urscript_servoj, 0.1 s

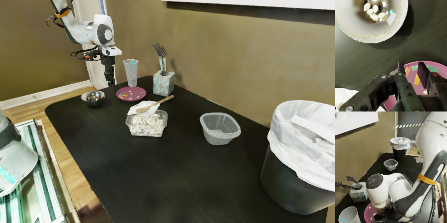R joints 33 36 5 -110 -6 141 78, 472 375 101, -4 -7 -100, 57 81 -8, 25. Camera 137 -496 519, 56 61 -56, 76 -65 5
servoj([0.5838, 0.6327, 0.0908, -1.9122, -0.1126, 2.4572, 1.3549])
rq_move(181)

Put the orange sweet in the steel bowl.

servoj([0.5397, 0.7234, 0.0822, -1.8237, -0.0939, 2.5021, 1.3110])
rq_move(182)
